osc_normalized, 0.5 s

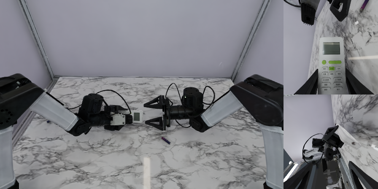R 315 -23 124, 2 99 -11, -15 -10 -98, 86. L 360 78 58, 53 -72 -46, -66 -1 -75, 55. Camera -166 2 638, 76 0 -65, 1 -100 1

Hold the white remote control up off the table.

[-0.075, 0.079, -0.058, 0.019, 0.162, 0.103, -0.80, -0.237, 0.149, 0.069, -0.018, -0.236, -0.038, 0.07]
